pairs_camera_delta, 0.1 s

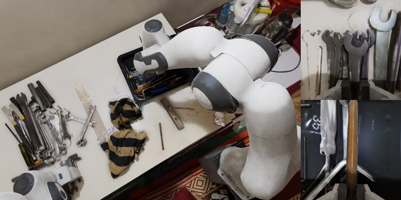R 10 -197 1090, 0 30 95, -40 -87 27, 11. L -379 363 929, 4 37 93, 87 -47 15, 11. Camera 1015, 0 -30 -95

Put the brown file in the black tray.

R: position x=+0 y=+0 z=+0 rotation rx=-0.1 ry=+0.3 rz=-0.1 grip=-11 | L: position x=+0 y=+0 z=+0 rotation rx=-0.1 ry=+0.1 rz=+0.0 grip=-11
